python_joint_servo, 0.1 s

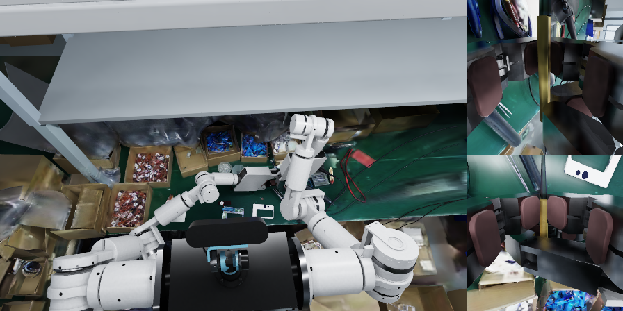R joints 151 -112 -76 -87 157 -145 -14, 420 -261 101, -2 18 -98, -11 98 18, 15. L joints -109 -103 150 -85 -36 44 -64, 471 -299 74, 13 -90 -41, 4 -41 91, 16. Camera -101 -11 1277, 52 -2 -86, -6 -100 -2
right.servo_j([2.639, -1.961, -1.330, -1.518, 2.748, -2.531, -0.246])
right.gripper.move(0.015)
left.servo_j([-1.909, -1.790, 2.622, -1.488, -0.628, 0.760, -1.115])
left.gripper.move(0.016)

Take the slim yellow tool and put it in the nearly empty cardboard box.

pass
